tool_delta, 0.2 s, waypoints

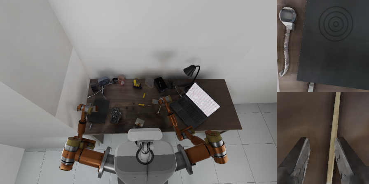R 202 1395 614, 10 93 36, 97 -1 -24, 20. L -445 1310 514, -2 96 29, 100 1 1, 84. Camera 1446, -1 88 47, 100 1 0

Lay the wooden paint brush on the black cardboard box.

R458506490497500509501 L502499498
